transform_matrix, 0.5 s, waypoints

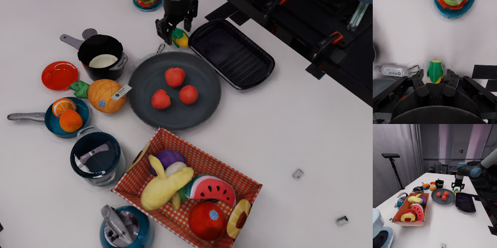R 469 -194 33, 0 0 -100, -100 -3 0, 66. Camera 884 314 753, -29 -34 -89, -75 66 0
matrix: 0.033 -0.999 0.003 0.469 -0.999 -0.033 0.000 -0.194 0.000 -0.003 -1.000 0.033; gripper: 0.066

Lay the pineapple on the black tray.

matrix: 0.033 -0.999 0.002 0.468 -0.999 -0.033 0.001 -0.193 -0.001 -0.002 -1.000 0.034; gripper: 0.010
